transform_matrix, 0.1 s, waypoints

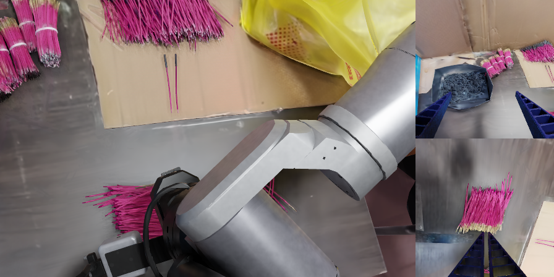R 238 87 73, 15 17 -97, 99 1 15, 8. L 352 328 237, 81 -20 -56, -26 -97 -3, 103. Camera 226 141 715, 13 -21 -97, -37 -92 15
right matrix: -0.032 0.988 0.149 0.238 0.985 0.006 0.172 0.087 0.170 0.152 -0.974 0.073; gripper: 0.008
left matrix: 0.530 -0.257 0.808 0.352 -0.170 -0.966 -0.195 0.328 0.831 -0.034 -0.555 0.237; gripper: 0.103

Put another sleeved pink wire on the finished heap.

right matrix: -0.683 0.729 0.033 0.234 0.730 0.682 0.033 -0.009 0.001 0.047 -0.999 0.069
